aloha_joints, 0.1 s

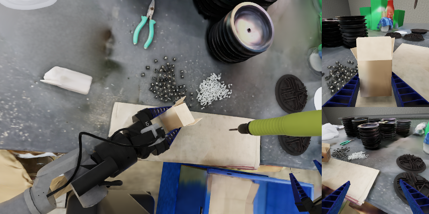R joints 76 -52 -50 -125 12 -43 -9, 240 -408 138, 88 39 -28, 40 -92 -4, 103. L joints -10 47 -38 -129 25 12 80, 356 -24 58, 58 -81 -8, -82 -58 0, 58. Camera 268 233 698, 17 -31 -93, 7 -94 33
[-0.178, 0.819, -0.666, -2.249, 0.438, 0.203, 1.403, 0.56, 1.318, -0.904, -0.881, -2.179, 0.201, -0.745, -0.149, 1.00]

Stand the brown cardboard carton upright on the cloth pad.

[-0.183, 0.825, -0.670, -2.242, 0.440, 0.193, 1.404, 0.53, 1.318, -0.904, -0.881, -2.179, 0.201, -0.745, -0.149, 1.00]
